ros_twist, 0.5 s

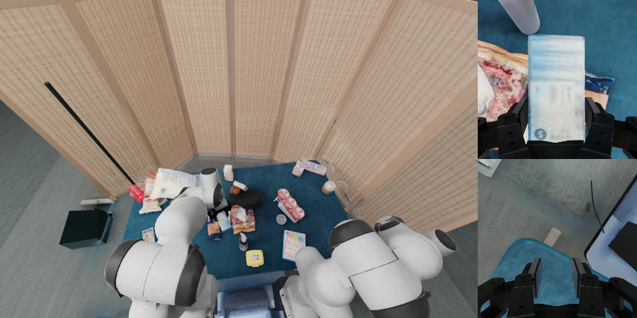R 92 -627 181, 0 7 -100, -58 81 6, 30. L 341 126 175, -25 -11 -96, -41 91 0, 51. Camera -69 52 1166, 63 -3 -77, -4 -100 0

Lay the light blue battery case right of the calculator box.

right_twist: {linear: {x: 0.000, y: 0.000, z: 0.000}, angular: {x: 0.00, y: 0.00, z: 0.00}}
right_gripper: {position: 0.030}
left_twist: {linear: {x: 0.029, y: -0.139, z: 0.026}, angular: {x: 0.01, y: -0.01, z: -0.13}}
left_gripper: {position: 0.011}
